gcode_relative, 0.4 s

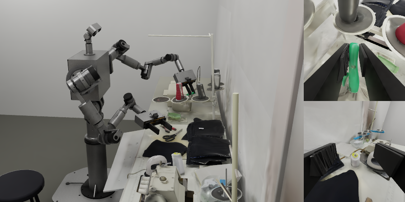R 416 -353 186, 67 -73 -14, -73 -68 3, 72. L 568 286 182, 42 -58 -70, -86 -50 -11, 18. Camera 512 -1836 884, -10 93 -34, 99 10 0

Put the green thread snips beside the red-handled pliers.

T1 G91 G1 X0.0 Y0.0 Z0.0 A0.0 B0.0 C0.0 S71.8
T2 G91 G1 X-125.6 Y-19.4 Z39.2 A2.7 B12.4 C-6.1 S0.0
